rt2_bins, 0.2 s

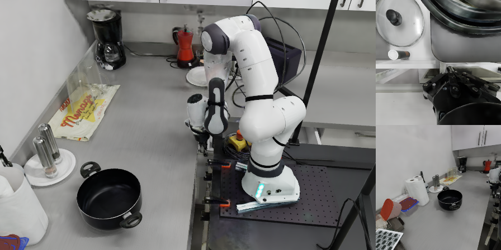R 225 -273 -42, -18 0 -98, 2 100 0, 0. Camera 202 880 1108, 7 -76 -64, -100 -10 0

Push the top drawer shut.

0 127 106 128 128 128 128 254
